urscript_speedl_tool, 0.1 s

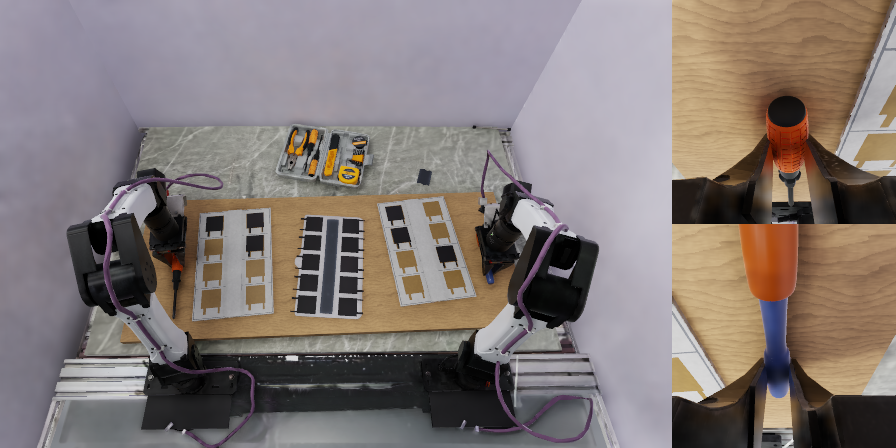R 402 933 419, 0 100 5, 100 -1 5, 16. L -377 927 432, -1 100 0, 99 1 13, 23. Camera 964, 2 86 50, 100 -2 0

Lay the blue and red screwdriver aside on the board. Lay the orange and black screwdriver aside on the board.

speedl(in_tool([0.005, 0.000, -0.001, -0.01, 0.03, -0.01]), a=5) # right
rq_move(242) # right
speedl(in_tool([0.000, 0.000, 0.000, 0.00, 0.00, 0.00]), a=5) # left
rq_move(210) # left
